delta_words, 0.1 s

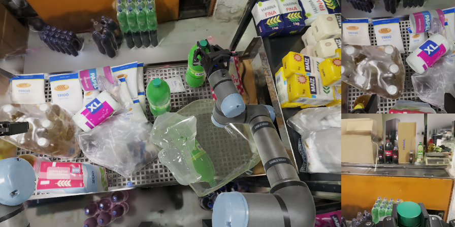R 127 746 518, -26 21 94, 96 0 27, 31. L -440 588 144, -1 94 34, 100 0 4, 87. Camera 1082, 0 96 29, 100 0 0

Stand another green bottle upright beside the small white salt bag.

R down 3 tipaway 0 open 23 L right 0 tipaway 0
